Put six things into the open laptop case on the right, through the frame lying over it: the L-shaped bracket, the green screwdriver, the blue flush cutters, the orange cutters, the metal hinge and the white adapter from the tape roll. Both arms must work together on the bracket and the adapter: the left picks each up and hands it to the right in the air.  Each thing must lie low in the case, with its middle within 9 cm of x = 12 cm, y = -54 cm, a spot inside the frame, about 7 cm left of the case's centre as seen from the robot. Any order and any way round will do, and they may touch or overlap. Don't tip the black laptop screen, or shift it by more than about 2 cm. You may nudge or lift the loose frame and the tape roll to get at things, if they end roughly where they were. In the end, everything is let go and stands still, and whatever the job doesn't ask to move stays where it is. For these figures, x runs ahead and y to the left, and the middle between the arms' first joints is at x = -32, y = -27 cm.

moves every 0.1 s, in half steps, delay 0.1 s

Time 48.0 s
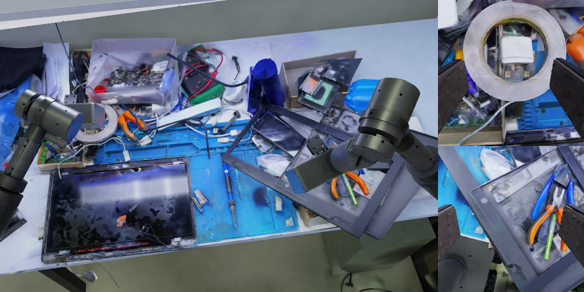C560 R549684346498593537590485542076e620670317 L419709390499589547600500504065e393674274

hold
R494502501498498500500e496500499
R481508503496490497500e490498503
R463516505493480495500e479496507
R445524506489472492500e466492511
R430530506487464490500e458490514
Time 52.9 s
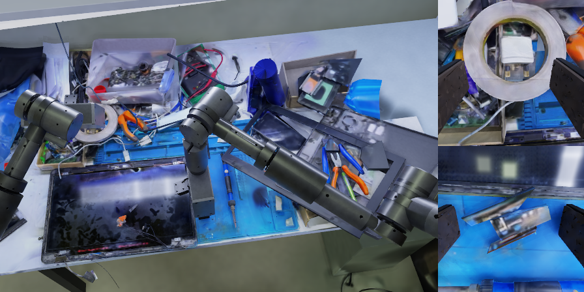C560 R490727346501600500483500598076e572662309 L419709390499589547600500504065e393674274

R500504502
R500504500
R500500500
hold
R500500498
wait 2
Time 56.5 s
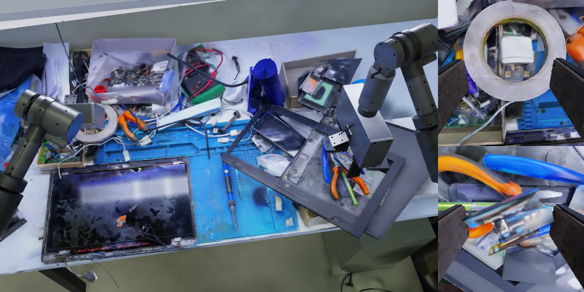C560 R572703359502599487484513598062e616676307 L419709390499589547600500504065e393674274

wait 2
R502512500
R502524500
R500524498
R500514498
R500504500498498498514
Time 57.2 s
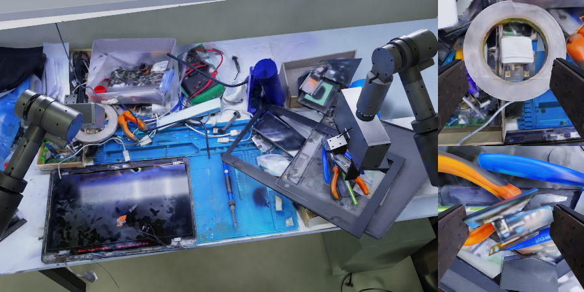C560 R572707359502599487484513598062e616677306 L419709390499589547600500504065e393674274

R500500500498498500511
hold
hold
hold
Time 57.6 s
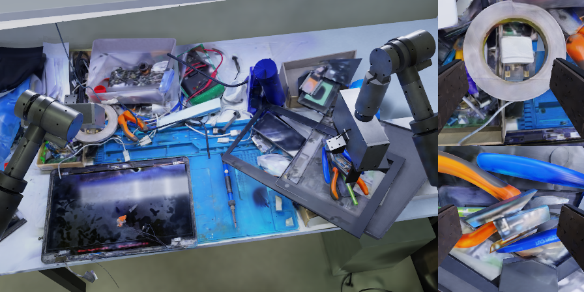C560 R572707359502599487483513598073e616676306 L419709390499589547600500504065e393674274

hold
R500472500
R500444500
R498448502502500500473
R500462502502500500473
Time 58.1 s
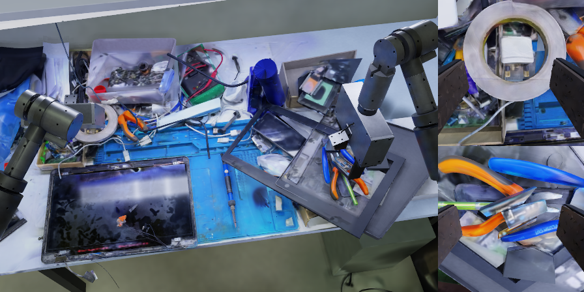C560 R572699359502599487483513598056e615675308 L419709390499589547600500504065e393674274

R500480502500500500490
R500496500
hold
hold
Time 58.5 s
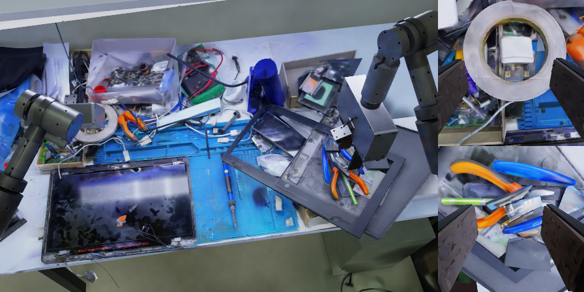C560 R572697359502599487483513598047e614674310 L419709390499589547600500504065e393674274

hold
R493502503505502497500e496500499
R474510510515504492500e490502497
R449518521528504488500e483506494
R424520526542502486500e475508490
R399514526556500490500e472510486
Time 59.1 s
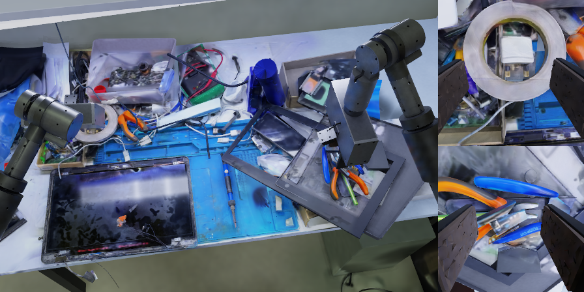C560 R562700363511599507487495599047e611675309 L419709390499589547600500504065e393674274

R374502520563496495500e470510486
R355484510568492504500e467508487
R342468490567484514500e470508486
R337458467562478521500e474506486
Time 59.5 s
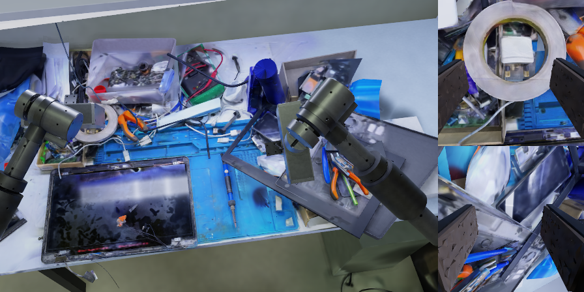C560 R532697366507584554483447583047e605676306 L419709390499589547600500504065e393674274

R346452448555474526500e477504489
R364452436543474526500e481504491
R398460439529478520500e483502494
R441476459516486512500e492502497
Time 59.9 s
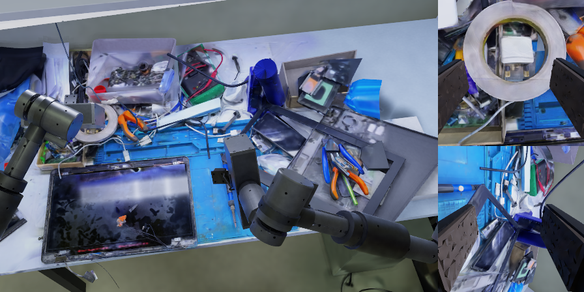C560 R503687353481560578484420558047e601677304 L419709390499589547600500504065e393674274

R478492483505494505500e498500498
R496500497
hold
hold
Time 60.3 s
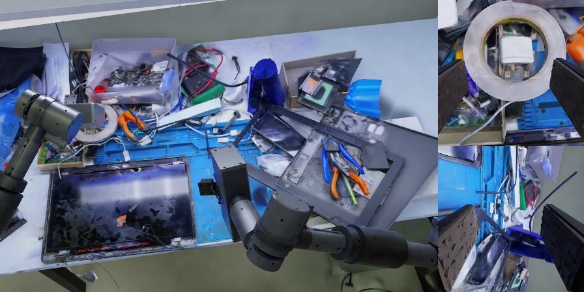C560 R500686351478558579484418555047e600677304 L419709390499589547600500504065e393674274

hold
L503506508500498500476
L503514519500496502476
L505514523502496502492
L507514523
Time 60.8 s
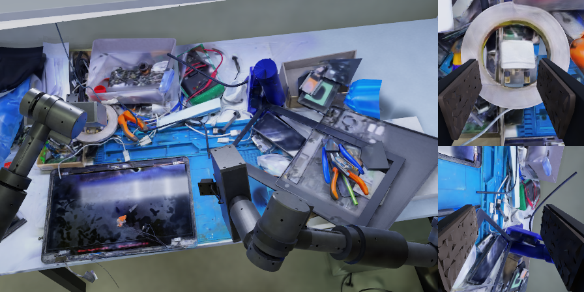C560 R500686351478558579484418555047e600677304 L419711393497588547600501506043e395674276

L505514523500496500500
L505514523
L507512523500496500500
L504508515
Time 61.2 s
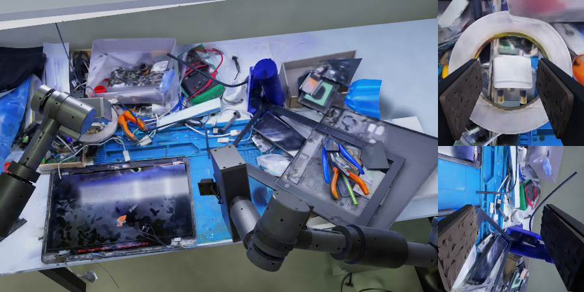C560 R500686351478558579484418555047e600677304 L420715397495588546600501509042e397673279

L503512507
L499522506
L499522504
L500510502500500500483
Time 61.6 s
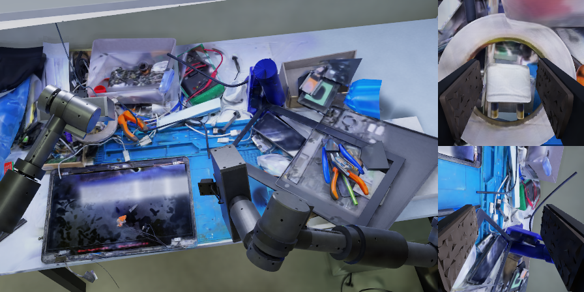C560 R500686351478558579484418555047e600677304 L421718399495588547600501509042e398672280

L500502500500500500484
L500500500500500500491
L500500500500500500491
L500500500500500500491
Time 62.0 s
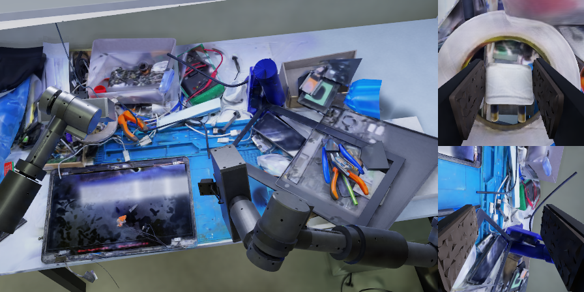C560 R500686351478558579484418555047e600677304 L421718399495588547600501509035e398672280

L500482500
L500460500
L508442471
L516434442
L509418463
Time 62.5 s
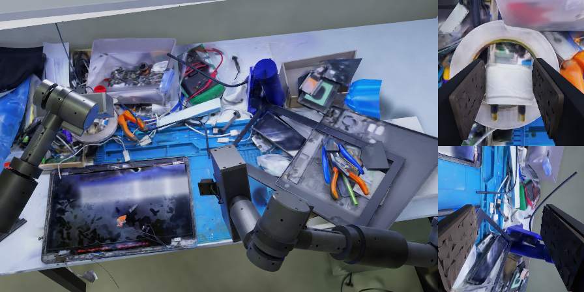C560 R500686351478558579484418555047e600677304 L423707393495588547600501509035e397671281

L501406492
L521404493486496496490
L545410484471490494490
L529446492482494497490
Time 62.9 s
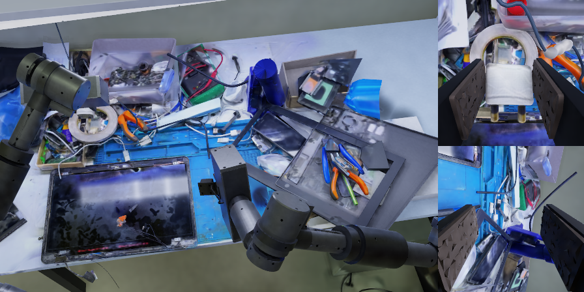C560 R500686351478558579484418555047e600677304 L427689389495593536599500513035e399667287

L510482501
hold
hold
hold
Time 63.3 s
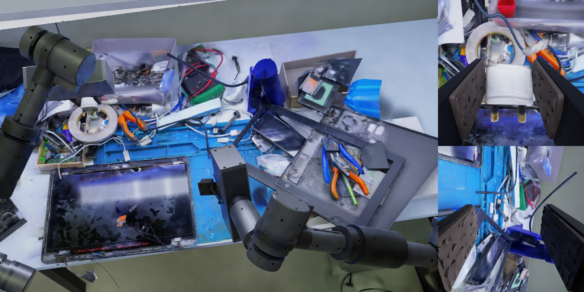C560 R500686351478558579484418555047e600677304 L429686390496594535599499513035e405663295

L531506496495498495490e519496509
L613520484480492485490e570484530
L706528459463486479490e627468546
L760524422450488483490e663452545
L766514388449492493490e669444530
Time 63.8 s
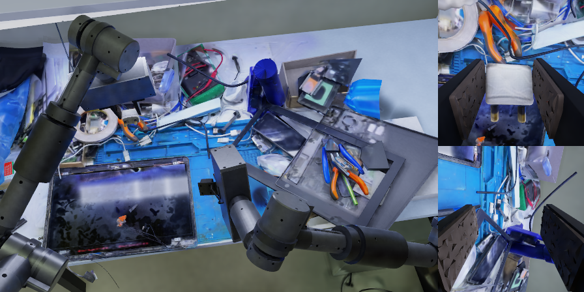C560 R500686351478558579484418555047e600677304 L465692380505599509597492525035e423658299

L721500380457496502490e646446511
L634494412475500505490e591466499
L551492465492502503490e535486499
L509496495
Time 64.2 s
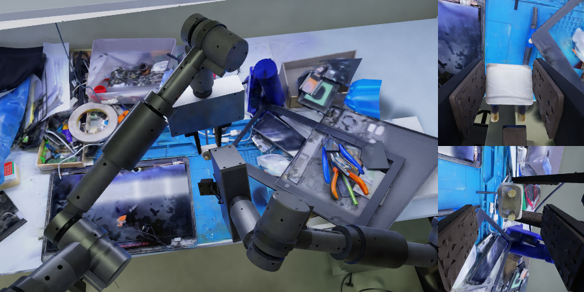C560 R500686351478558579484418555047e600677304 L497692362504599488596500527035e445650302

hold
hold
hold
R493506505
R486512512
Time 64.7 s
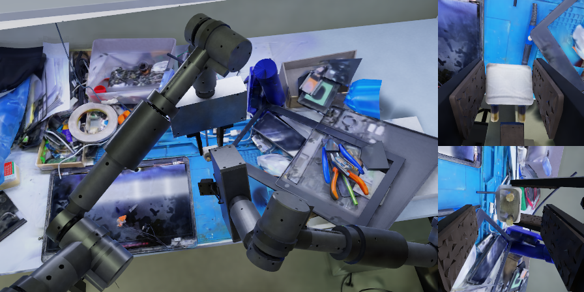C560 R500687352478558579484418555047e600677304 L496692362504599488596500528035e446650302

R488516516
R493516521
R495514522
R495514520 Le485496508
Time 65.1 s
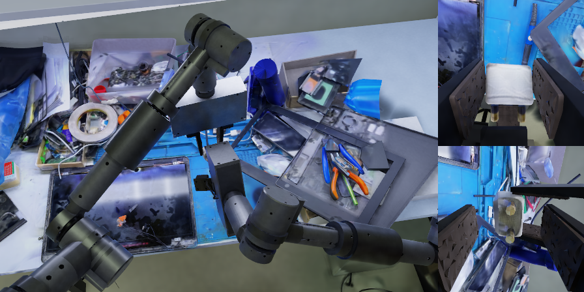C560 R497690356478557579484418555047e599677304 L496692362504599488596500528035e445650303

R494514517 Le482494510
R495512518
R496510516
R497506508
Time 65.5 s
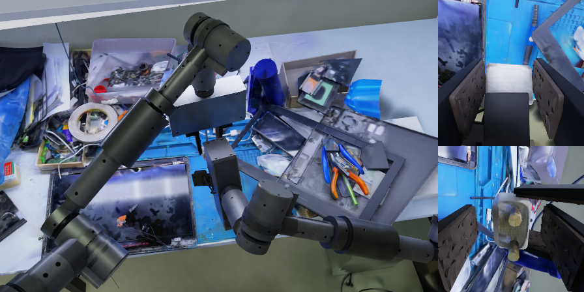C560 R496693360478557579484418555047e600677305 L496692362503599488596500528035e444649303

R500502502500500502460
R500500500500500502460
R500498500500500500472
R500500500500500500475
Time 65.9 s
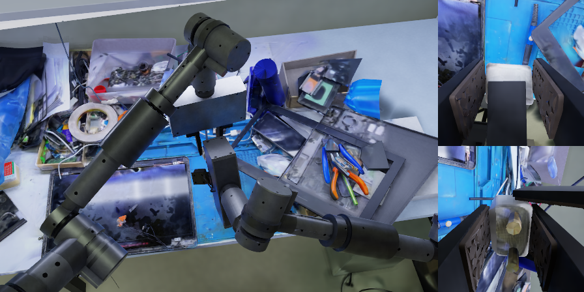C560 R496693360478557579484418555026e600677305 L496692362503599488596500528035e444649304

R500500500500500500475
R500500500500500500475
L500500500500500500519
L502500500500500500519
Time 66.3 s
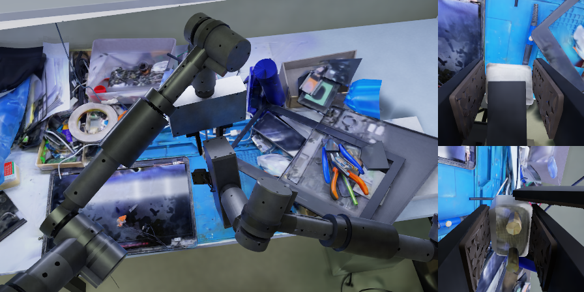C560 R496693360478557579484418555026e600677305 L496692362503599488596500528046e444649304

L500500500500500500507
hold
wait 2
L499500506504500501509
L496498512506500501509
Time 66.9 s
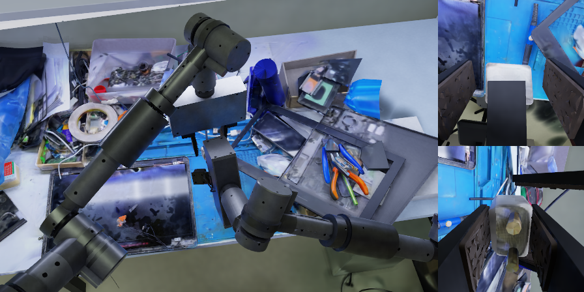C560 R496693360478557579484418555026e600677305 L496692362503599489596500528060e443649304

L496498514504500503500e484492510
L496500514504500503500e484490512
L496498512506500501500
L497498510
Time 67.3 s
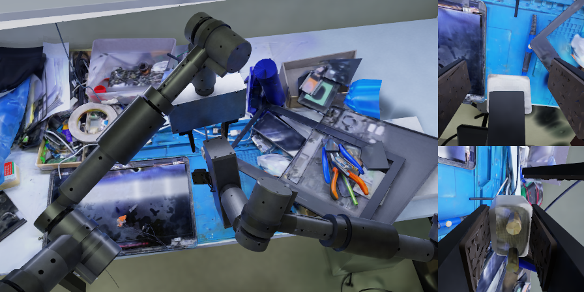C560 R496693360478557579484418555026e600677305 L495692365502600492596500528062e441648305

L499500508504500501500
L499500508
L497500508
L497498508502500500500
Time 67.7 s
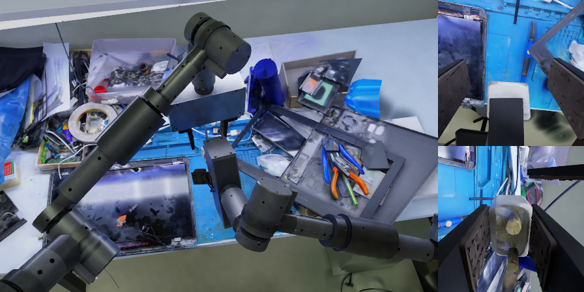C560 R496693360478557579484418555026e600677305 L495692367502600494596500528062e441648305

L499498506504500501500
L499500506e487494508
L499500506e486492510
L497498506502500502500
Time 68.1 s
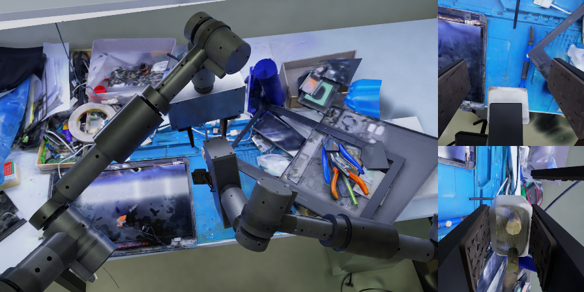C560 R496693360478557579484418555026e600677305 L494692368501600496596500528062e440647306

L497498506
L499500504502500500500
L499500504
L499498506504500501500
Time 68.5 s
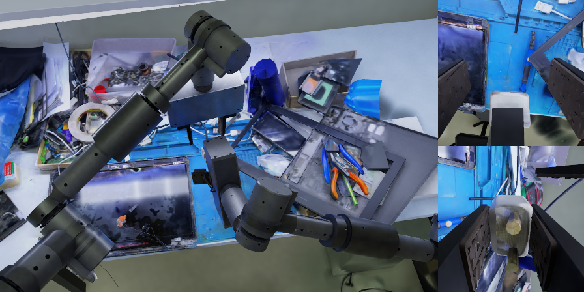C560 R496693360478557579484418555026e600677305 L494691369500600497596500528062e439647307

L499498506
L499500504
L499500504
hold
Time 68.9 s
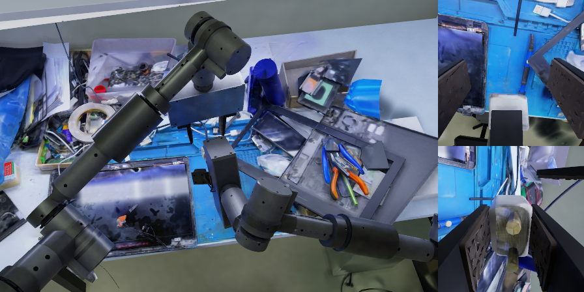C560 R496693360478557579484418555026e600677305 L494691370500600499596500528062e439646307

Le489496505
Le489496505
hold
hold
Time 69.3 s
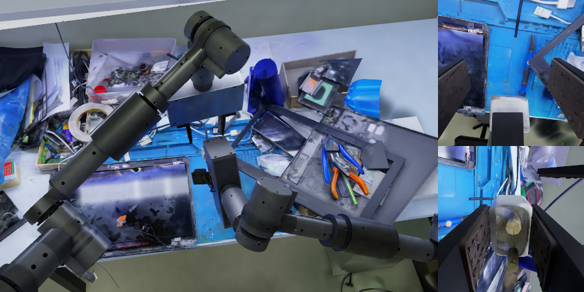C560 R496693360478557579484418555026e600677305 L494691371500600499596500528062e438646307

hold
hold
hold
hold
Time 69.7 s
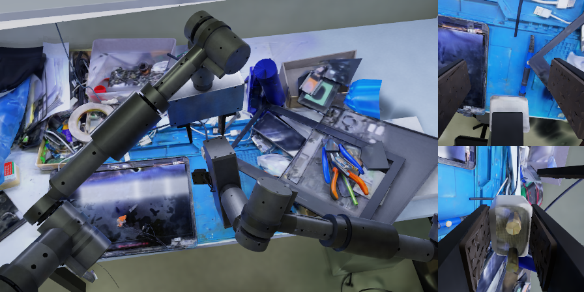C560 R496693360478557579484418555026e600677305 L494691370500600499596500528062e437647307

hold
L484498500502502500500e491510495
L438494497502508500500e472532486
L388492492500512500500e453554473
L354494487498508500500e445562464
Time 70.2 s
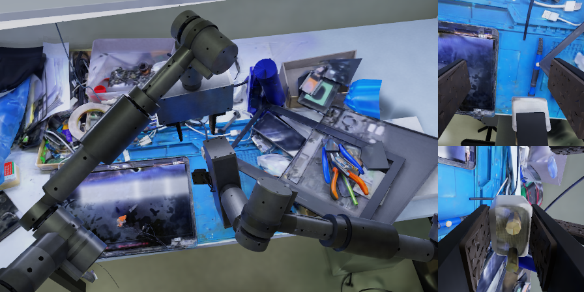C560 R496693360478557579484418555026e600677305 L482689370500600500598500522062e433651304

L353498481e449558460
L397502483e466540471
L457504492e486516488
L492502497
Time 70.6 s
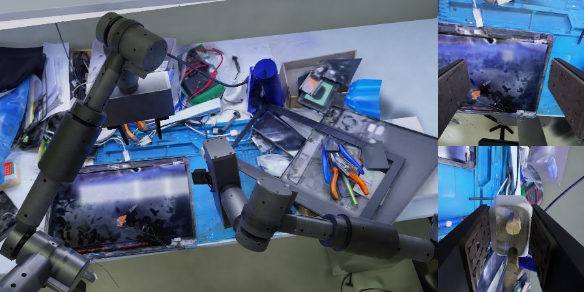C560 R496693360478557579484418555026e600677305 L460689367500600499598500522062e425660299

hold
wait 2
R509502507498504498490e498500500
R537508523489510492490e498500498
R573516539476518484490e498500498
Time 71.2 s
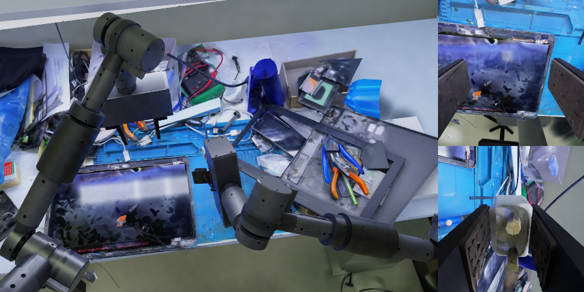C560 R499693362481561577484420558026e600677305 L460689367500600500598500521062e425660299

R603526543464524481490e498498500
R624532534452526479490e498498498
R633534517442524482490e498498498
R630530494435518487490e500496500
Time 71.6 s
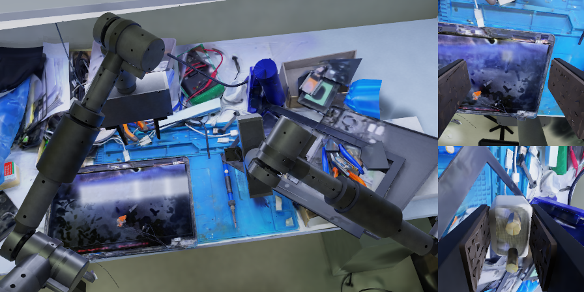C560 R525700369505585553486448584026e599676305 L460689367500600500598500521062e425660299

R621522473432512492490e502496502
R605512458433506501490e502496502
R585500454438500507490e502496502
R563492454448498511490e501496504
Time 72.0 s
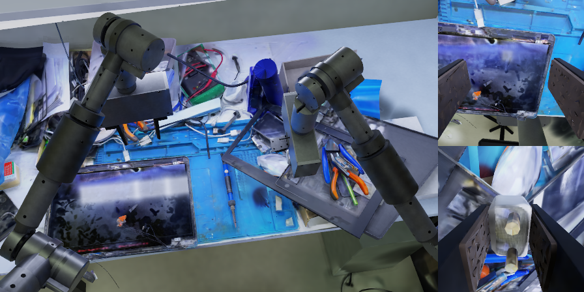C560 R548704361508600506488495599026e599675305 L460689367500600500598500521062e425660299

R544488464462498511490e501496504
R525490479479498507490e502498502
R509496493492500503490e500500500
hold
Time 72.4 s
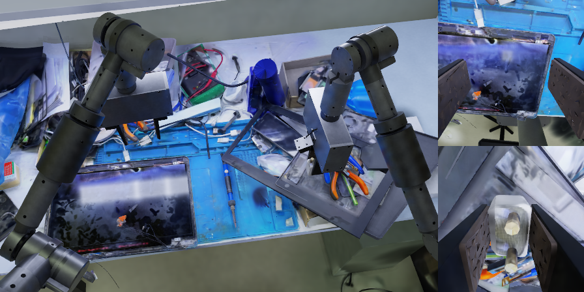C560 R554702356503599487487513598026e600675306 L460689367500600500598500521062e425660299

hold
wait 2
R500512500
R500524500
R500528500502498500490
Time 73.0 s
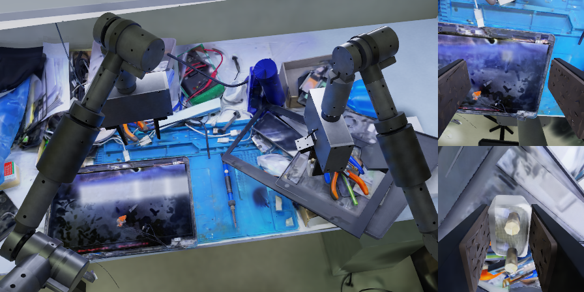C560 R554704356502599487487513598026e600675305 L460689367500600500598500521062e425660299

R500528500
R500524498
R500512500500500500514
R500502500500500500511
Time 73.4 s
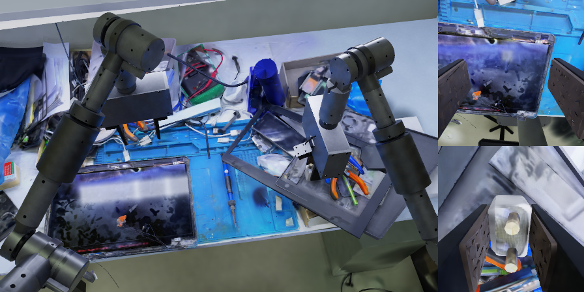C560 R554709356502599487486513598030e601677303 L460689367500600500598500521062e425660299

R500500500500500500506
hold
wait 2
R500466500
R500432500
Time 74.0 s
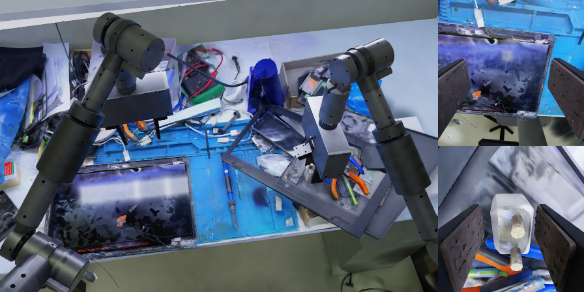C560 R554707356503599487486513598038e602677303 L460689367500600500598500521062e425660299

R536428499503516505513
R576438495507532509513
R590442493509534509500
R590442493509534507500
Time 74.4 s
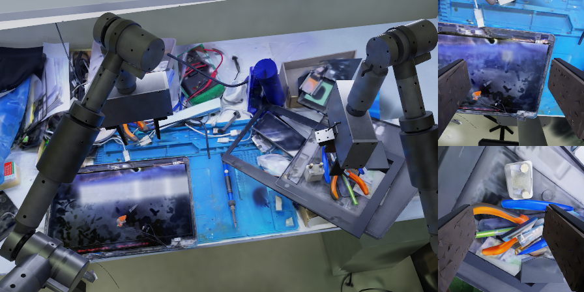C560 R567692355496600492503508600051e605676304 L460689367500600500598500521062e425660299

R590440495509534507500
R590440495509534509500
R590442493509536509500
R590440493509536507500
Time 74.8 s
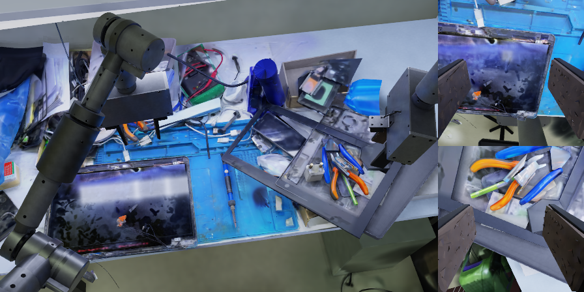C560 R586679353488599501529503596051e612677304 L460689367500600500598500521062e425660299

R551468497505520505500
R510494499e516498504
Re512498504
hold
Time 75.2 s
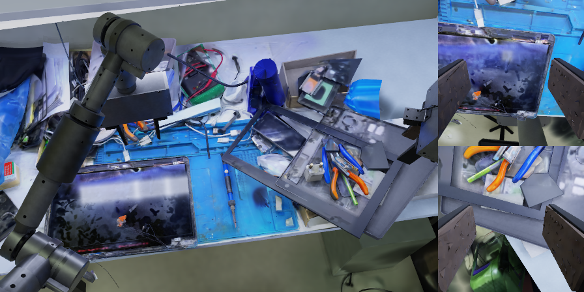C560 R593674352486599504537501593051e616677304 L460689367500600500598500521062e425660299

hold
hold
hold
hold
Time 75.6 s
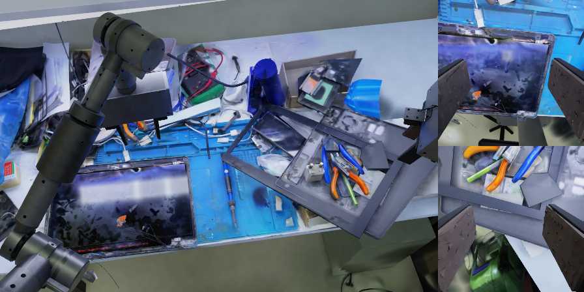C560 R593674352486599504537501593051e617676305 L460689367500600500598500521062e425660299

hold
hold
hold
hold
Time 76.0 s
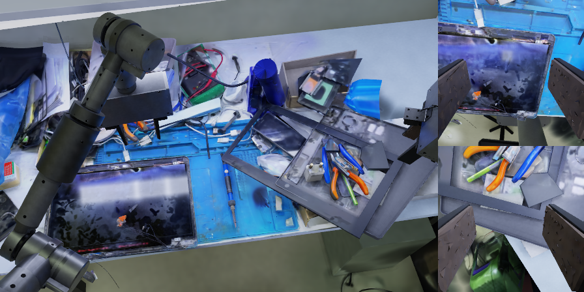C560 R593674352486599504537501593051e617676305 L460689367500600500598500521062e425660299

hold
hold
hold
hold
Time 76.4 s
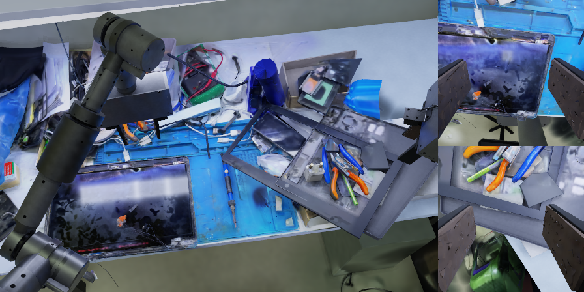C560 R593674352486599504537501593051e617676305 L460689367500600500598500521062e425660299

done
